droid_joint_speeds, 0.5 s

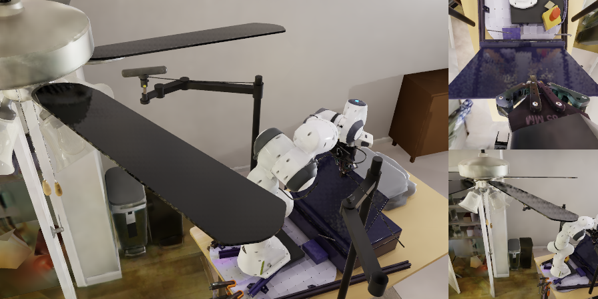R joints -122 -31 -50 -136 -26 112 26, -435 -17 328, 1 0 -100, -2 -100 0, 0. Camera 719 987 1510, -41 -70 -59, -86 50 0

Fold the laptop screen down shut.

[0.34, 0.41, -0.44, 0.13, 0.23, 0.27, -0.22, 1.00]
